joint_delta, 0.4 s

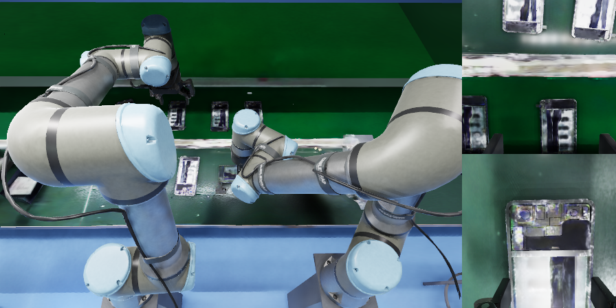R joints -34 -104 -126 -39 90 -214, 366 -16 15, 0 -1 -100, -100 0 0, 76. L joints -86 -103 -99 -67 89 -176, 570 223 171, 0 0 -100, 0 100 0, 88. Camera -138 32 928, 54 -1 -84, -1 -100 1

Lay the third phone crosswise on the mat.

R501495498507500501460
